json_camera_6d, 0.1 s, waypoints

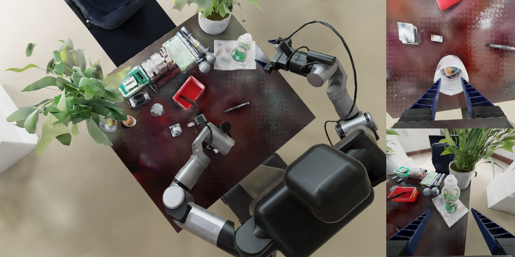R 304 -338 1243, -69 -45 57, 58 -81 7, 103. L 75 42 1324, -5 -2 100, 87 -49 4, 53. Camera 1415, 0 -8 -100
{"right": {"position": [0.304, -0.338, 1.243], "rotation": [-0.430, -0.380, -0.819, 0.583, -0.809, 0.070], "gripper": 0.103}, "left": {"position": [0.075, 0.042, 1.324], "rotation": [-0.491, -0.870, -0.041, 0.870, -0.492, 0.039], "gripper": 0.053}}

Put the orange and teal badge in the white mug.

{"right": {"position": [0.304, -0.338, 1.243], "rotation": [-0.430, -0.378, -0.820, 0.578, -0.813, 0.072], "gripper": 0.103}, "left": {"position": [0.078, 0.043, 1.296], "rotation": [-0.489, -0.871, -0.039, 0.871, -0.491, 0.038], "gripper": 0.061}}
